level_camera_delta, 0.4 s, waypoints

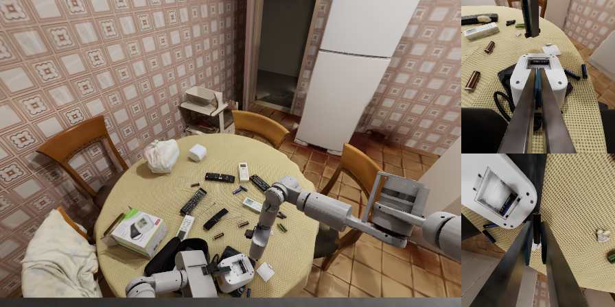R 96 804 328, -10 99 -10, 38 13 92, 10. L -17 802 261, 73 60 33, 41 0 -91, 0. Base. Camera 879, 0 66 75, 100 0 0

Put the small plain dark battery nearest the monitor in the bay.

R458469464488545508493 L500500500 B500500500
